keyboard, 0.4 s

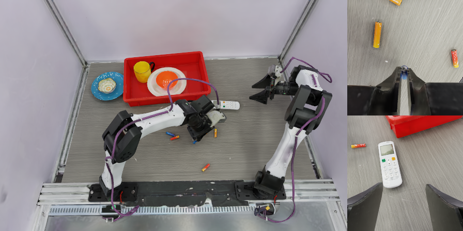R 344 829 605, -92 24 31, 32 1 95, 65. L 82 879 395, 42 91 3, 36 -14 -92, 9. Camera 947, -3 86 50, 100 4 0

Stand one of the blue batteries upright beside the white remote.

L> d30 r1 w32 i4 l10 x9
